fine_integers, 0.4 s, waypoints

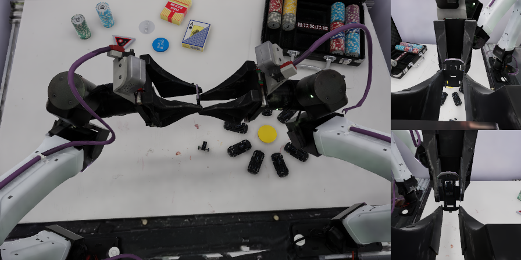R 244 -9 270, -1 98 20, 100 2 0, 27. L 244 13 293, 2 -99 14, -100 -2 0, 28. Camera -24 28 803, 37 -2 -93, -7 -100 0
24408,-874,26951,-10537,-10647,-12816,2750,24380,1326,29346,11146,-10936,12877,2821

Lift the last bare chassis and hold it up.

24171,-866,26790,-10472,-10764,-12677,4166,24379,1326,29349,11144,-10936,12879,0
